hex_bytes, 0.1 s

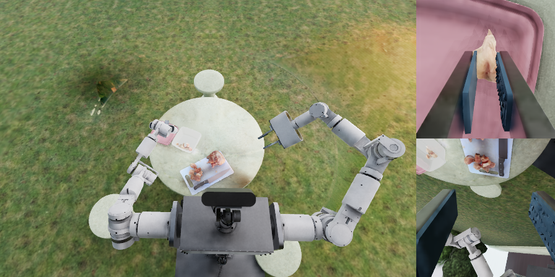R 269 1011 550, -68 72 -11, 40 24 -89, 51. L -302 1302 814, 6 90 44, 98 3 -20, 13. Camera 1355, -2 87 50, 100 2 0

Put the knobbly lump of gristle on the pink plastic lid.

8008008008008008007837E67E982B800800800FFF
